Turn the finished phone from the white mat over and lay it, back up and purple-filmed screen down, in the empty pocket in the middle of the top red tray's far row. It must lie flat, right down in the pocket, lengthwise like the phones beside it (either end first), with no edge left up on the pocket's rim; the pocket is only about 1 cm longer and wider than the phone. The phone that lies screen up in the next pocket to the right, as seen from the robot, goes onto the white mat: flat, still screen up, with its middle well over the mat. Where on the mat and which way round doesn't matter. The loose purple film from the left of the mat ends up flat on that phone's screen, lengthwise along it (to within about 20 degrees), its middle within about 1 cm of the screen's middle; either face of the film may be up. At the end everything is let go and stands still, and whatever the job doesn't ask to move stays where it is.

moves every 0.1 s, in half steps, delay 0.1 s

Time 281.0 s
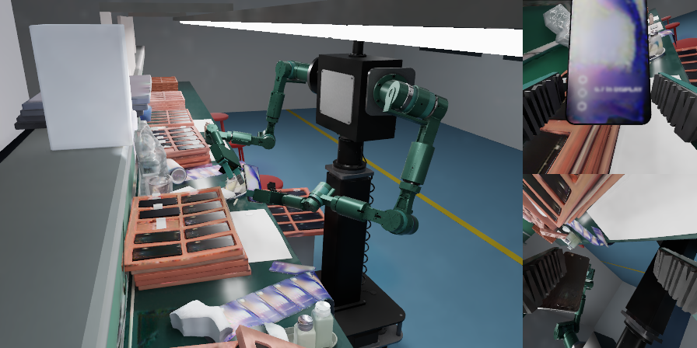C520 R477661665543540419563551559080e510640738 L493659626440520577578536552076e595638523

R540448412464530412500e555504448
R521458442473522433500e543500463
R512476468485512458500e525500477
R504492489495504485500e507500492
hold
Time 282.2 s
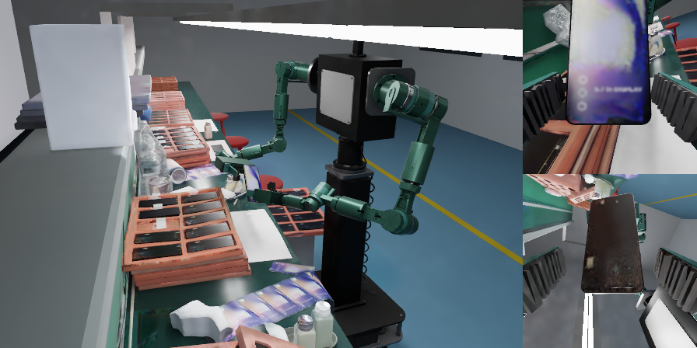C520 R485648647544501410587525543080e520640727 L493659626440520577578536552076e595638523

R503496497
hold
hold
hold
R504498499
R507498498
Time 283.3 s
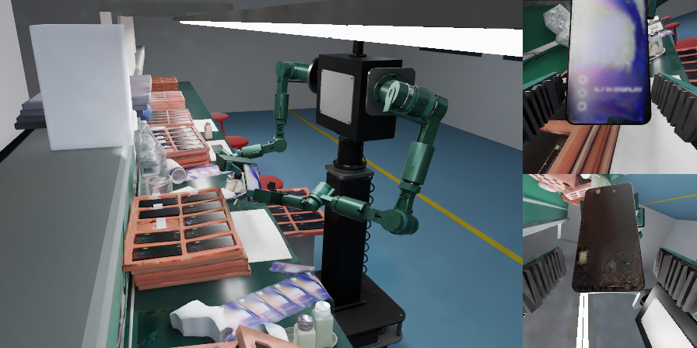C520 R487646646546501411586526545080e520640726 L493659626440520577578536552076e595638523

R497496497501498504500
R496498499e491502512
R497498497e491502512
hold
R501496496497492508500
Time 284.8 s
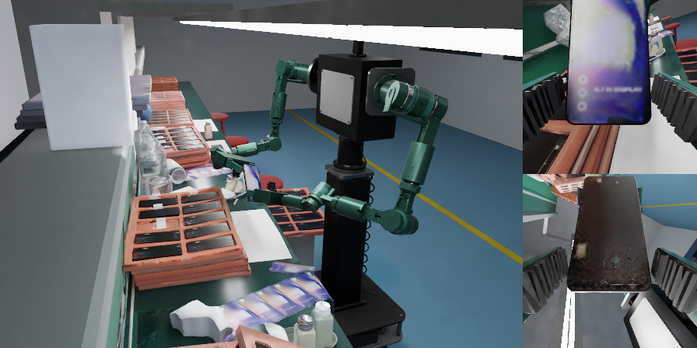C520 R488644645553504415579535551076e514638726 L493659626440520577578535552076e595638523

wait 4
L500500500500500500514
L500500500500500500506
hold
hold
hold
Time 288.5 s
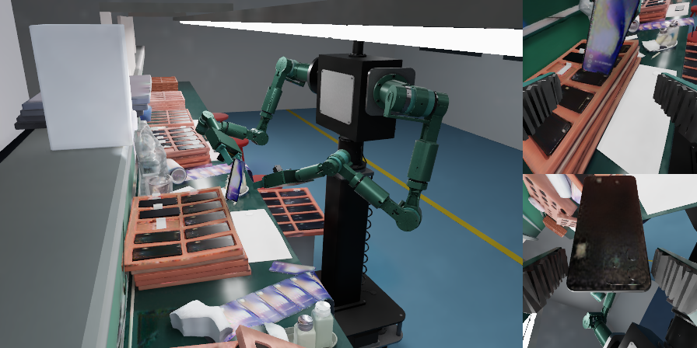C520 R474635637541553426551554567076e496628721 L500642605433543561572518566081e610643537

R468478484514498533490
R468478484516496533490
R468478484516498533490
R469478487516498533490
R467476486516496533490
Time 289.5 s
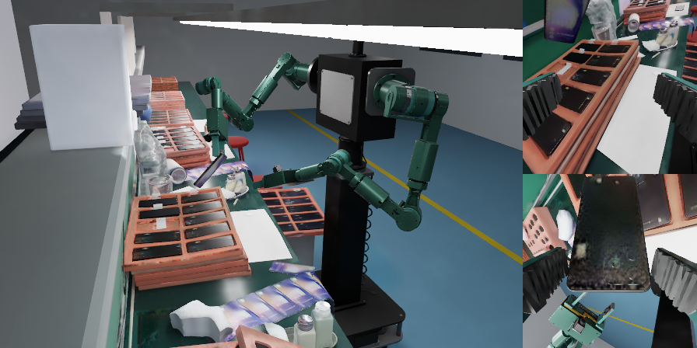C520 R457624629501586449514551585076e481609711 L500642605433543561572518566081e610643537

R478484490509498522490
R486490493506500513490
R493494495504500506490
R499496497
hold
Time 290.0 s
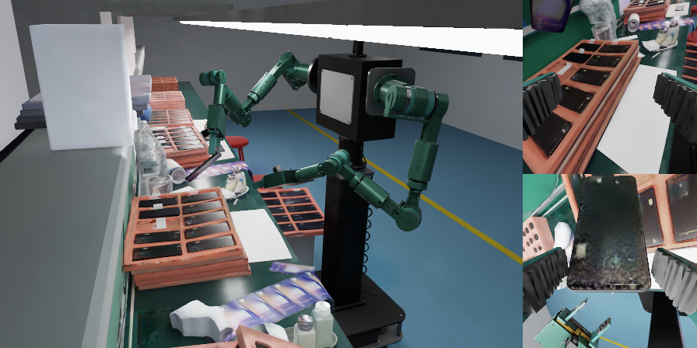C520 R454622627492588454507547588076e479604708 L500642605433543561572518566081e610643537

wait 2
R495506496e502502501
R484522486501504503490e503502499
R472544473506510506490e506500494
R457564465509512510490e509498488
R449584465512512515490e512500485
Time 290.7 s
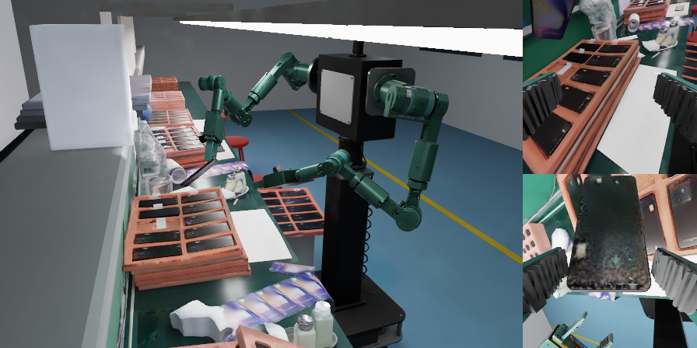C520 R449631622485589458510544589076e480604706 L500642605433543561572518566081e610643537

R438598467515512523490e514498484
R434608476520508528490e515496482
R430610483521504535490e516496480
R432608494522500538490e518496481
R433598503522492540490e518496481
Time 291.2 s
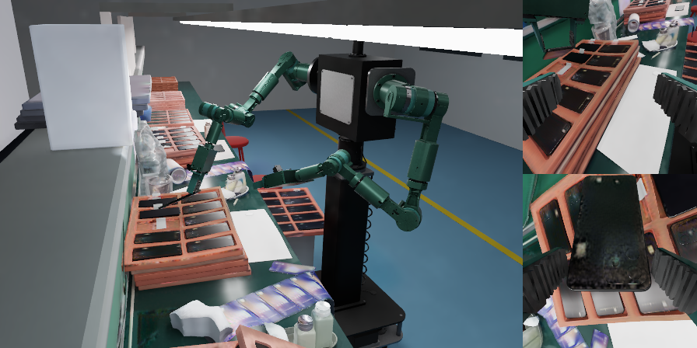C520 R430659617458587475506530595076e484603702 L500642605433543561572518566081e610643537

R440582508522486540490e514496484
R448570509521482537490e514494484
R459556508519482530490e514494484
R466540505516482527490e512494485
R477528504512484519490e508496490
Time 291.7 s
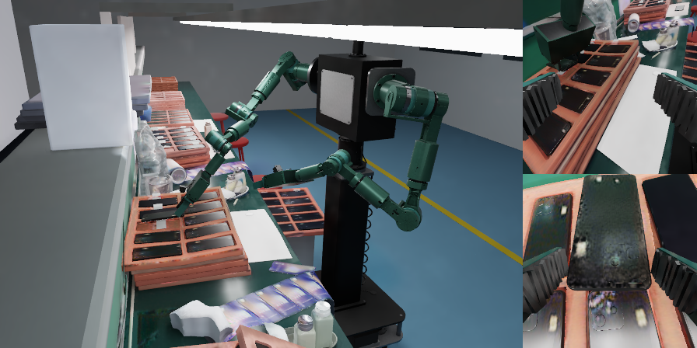C520 R417677619435574481484511598076e487603698 L500642605433543561572518566081e610643537

R487514502507490511490e504498495
R496504501502496505490e503500497
hold
hold
hold
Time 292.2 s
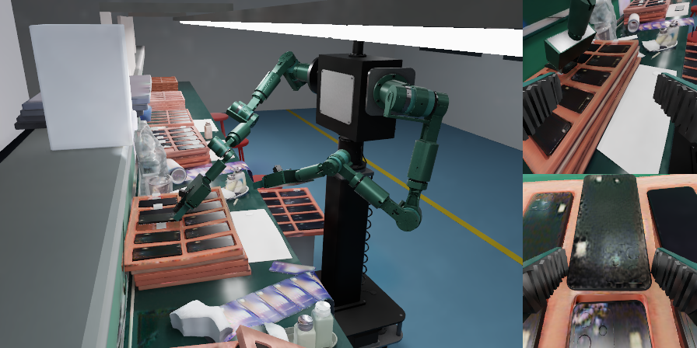C520 R416679619432571480479507597076e488602696 L500642605433543561572518566081e610643537

hold
R492500499e504492489
R478504496500502500490e513478471
R484512492e521470459
R503514486499498497490e518474468
R508508490e504488489
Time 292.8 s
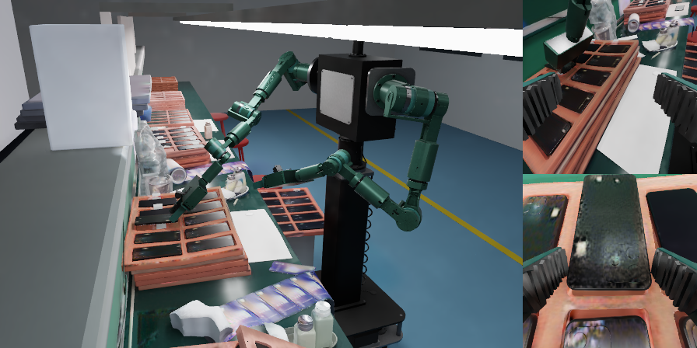C520 R413681618433571480480508598076e491598692 L500642605433543561572518566081e610643537

hold
hold
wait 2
R500502500e504504499
R502510501e510506495
R506520502e514504490
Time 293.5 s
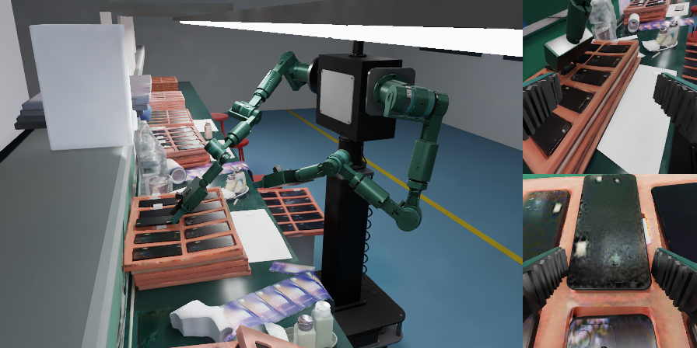C520 R413682618433571480479508597076e492597690 L500642605433543561572518566081e610643537

R508520503e513504492
R506510502e508506496
R502504501
hold
hold
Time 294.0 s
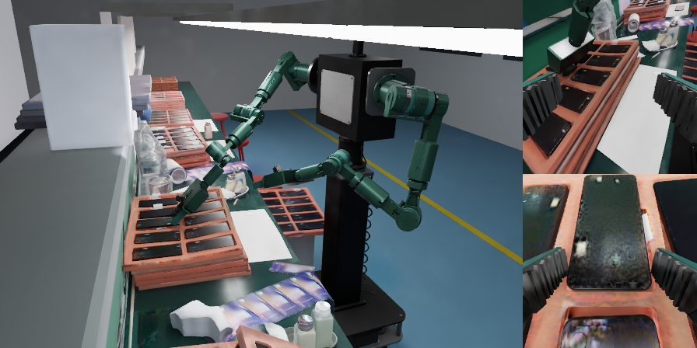C520 R413683618432571480479507597076e493598689 L500642605433543561572518566081e610643537

hold
hold
hold
hold
hold
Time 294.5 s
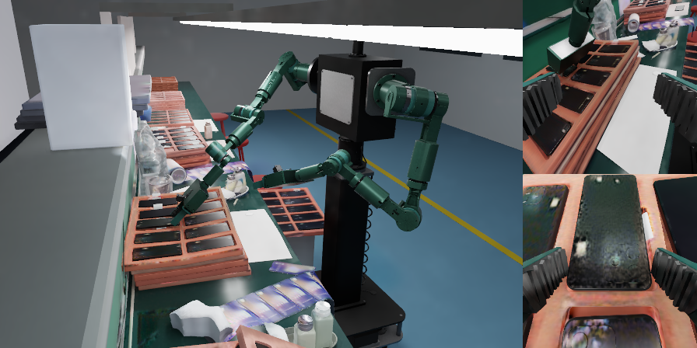C520 R413683618432571480479508598076e493598689 L500642605433543561572518566081e610643537

R500500500500498500514
R500500500500498500506
hold
hold
hold
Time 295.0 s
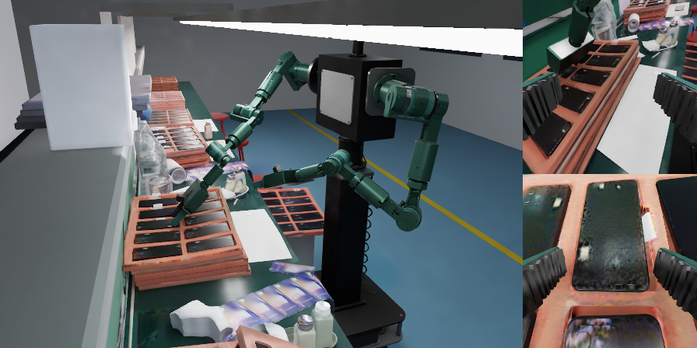C520 R414683617433571479478509597080e492599691 L500642605433543561572518566081e610643537

Re503494492
R500486500e492506510
R499470502
R494466528e475562570
R488462551e471566585
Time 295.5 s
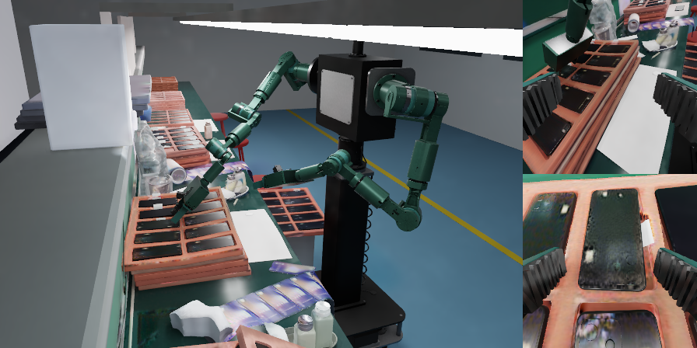C520 R414677618433570478477509597080e490603696 L500642605433543561572518566081e610643537

R493480536
R502500511
R507504498
R505504498
R505502498
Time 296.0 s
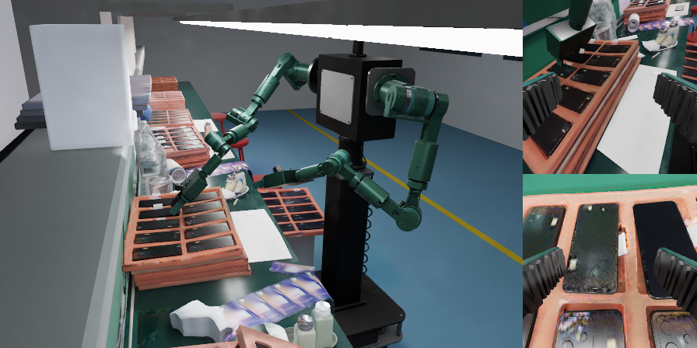C520 R412675624432571479479508597080e487610705 L500642605433543561572518566081e610643537

R505502498
hold
hold
hold
hold
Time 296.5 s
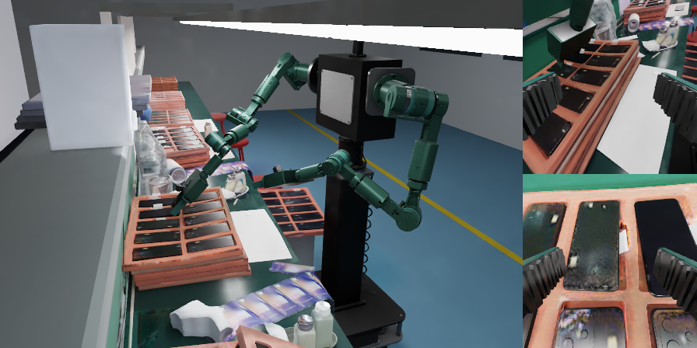C520 R413676624433571479478508597080e486610706 L500642605433543561572518566081e610643537

hold
R495504507501500498500e496498501
R487510523503500492500e484498514
R479516541503500486500e472498530
R471518556502500484500e462500546
R469516561500498481500e459498555
R471510562500496481500e458496557
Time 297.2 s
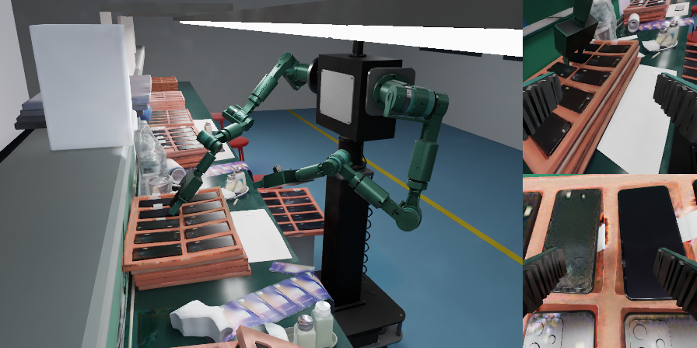C520 R408680634443579479477509597080e480609713 L500642605433543561572518566081e610643537

R476502553497496484500e464494553
R481498542496498488500e471494545
R488498528498498493500e484496526
R496500511e495498509
hold
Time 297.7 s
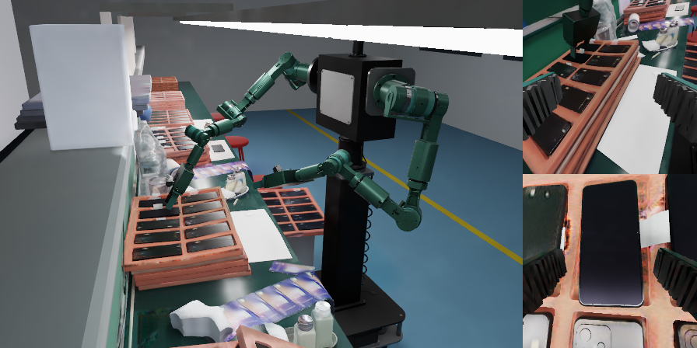C520 R404679643451584476476513596080e473608723 L500642605433543561572518566081e610643537

hold
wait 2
R502508501
R504514501
R503514503502500501500
R503512503
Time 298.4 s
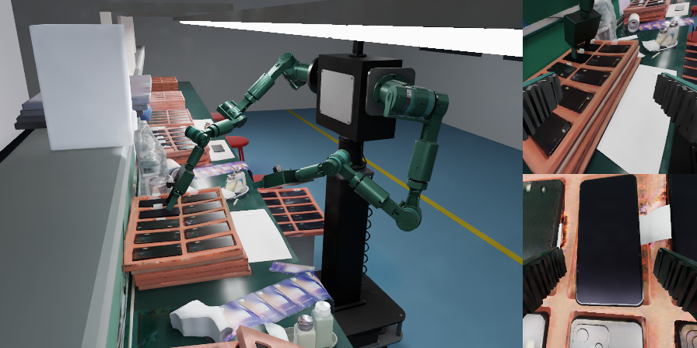C520 R404681644451584477476512596080e474609723 L500642605433543561572518566081e610643537

R504512501
R504512501
R503510499502500501500
R501510498
R503506499502500501500
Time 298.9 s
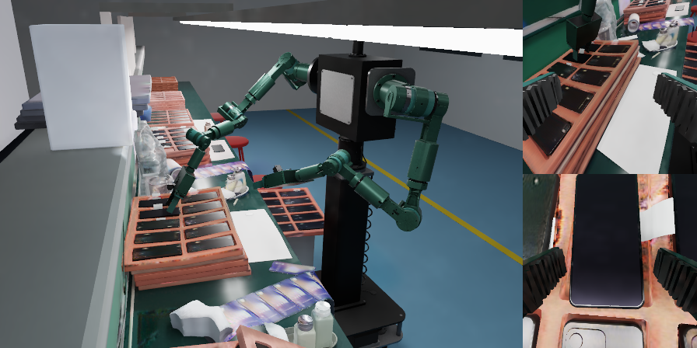C520 R404684644450584478475511596080e474609722 L500642605433543561572518566081e610643537

R501502496
R500502494
R503500492502500501500
R502500494
R503500492
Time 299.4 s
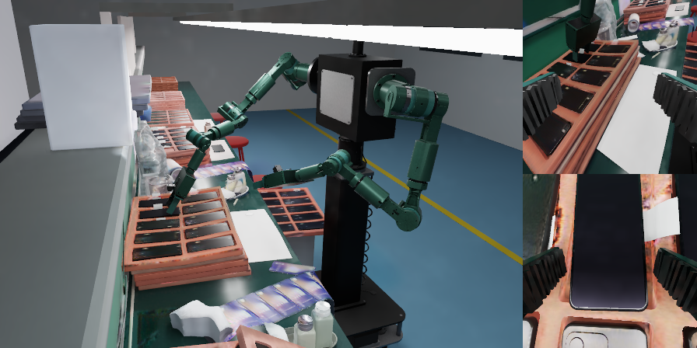C520 R404684643449584480475508596080e475608720 L500642605433543561572518566081e610643537

R502500494
R504502495502500501500
R502504501
R500504500504500501500
R501504503504502499500
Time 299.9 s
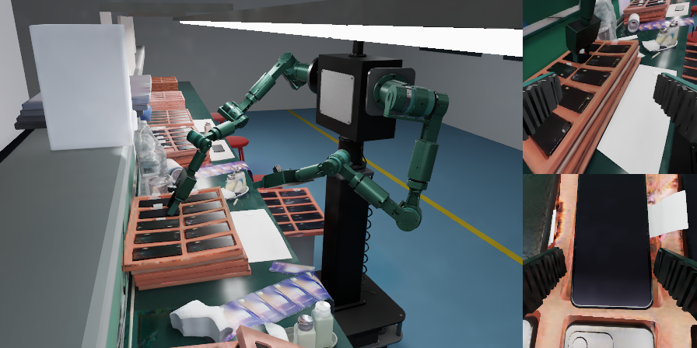C520 R405685642449584481475507597080e476608718 L500642605433543561572518566081e610643537

R502502501504500499500
R500504500506500502500
R502504501
R502504501504500501500
R501506503506500500500
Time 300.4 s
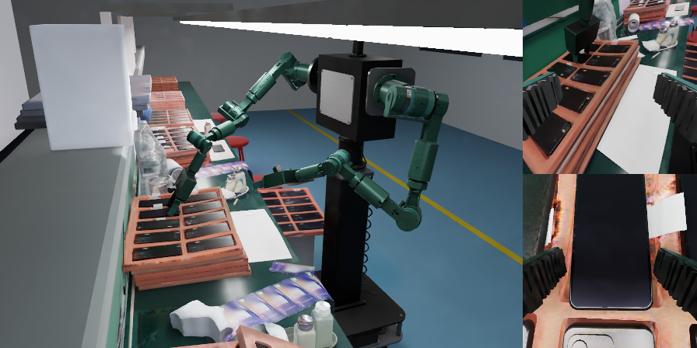C520 R405685642448584485476503597080e476606715 L500642605433543561572518566081e610643537

hold
hold
hold
hold
R502502501500500500480
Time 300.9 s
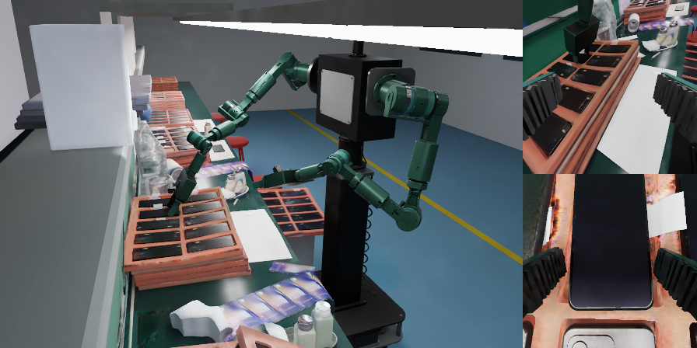C520 R405686642448584486476502597080e476605713 L500642605433543561572518566081e610643537

R502502501500500500480
R499502502500500500485
R500502500500498500486
R502502501500498500486
R495488502
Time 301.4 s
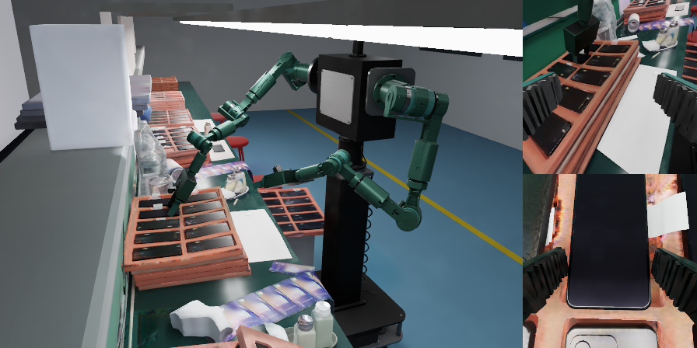C520 R405685642448584485476503597076e476605714 L500642605433543561572518566081e610643537

R489474502
R490462503
R493456502
R506468500502496501490
R518478498500490500490
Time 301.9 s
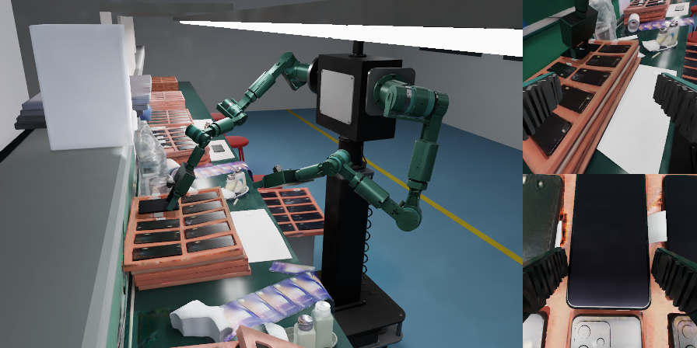C520 R405678643449585486475501597076e474605718 L500642605433543561572518566081e610643537

R541474498500480500490
R561466501500472500490
R572458501500468500490
R574456501502466501490
R575454499502464501490
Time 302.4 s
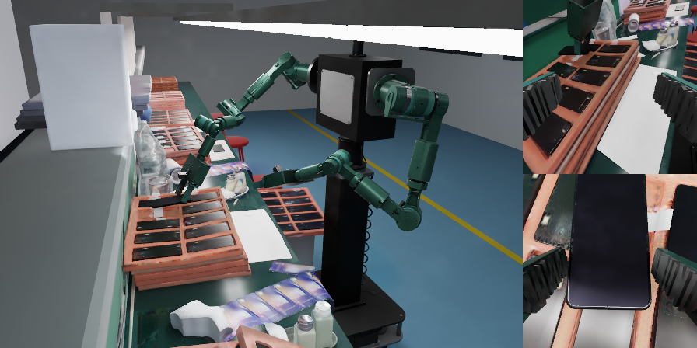C520 R422668642455585473450501587076e471608730 L500642605433543561572518566081e610643537

R575458499500466500490
R577456500500466500490
R577454500500466500490
R575452498500464500490
R573454497500464500490
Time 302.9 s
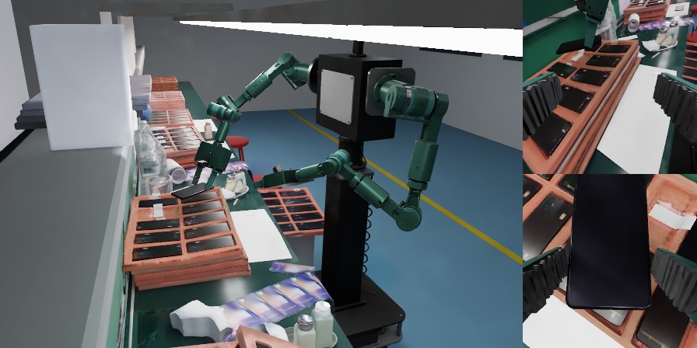C520 R443656641466585459424501565076e467606740 L500642605433543561572518566081e610643537

R575452498500466500490
R575454498500466500490
R575454498500466500490
R575454498500466500490
R572454496499466502490
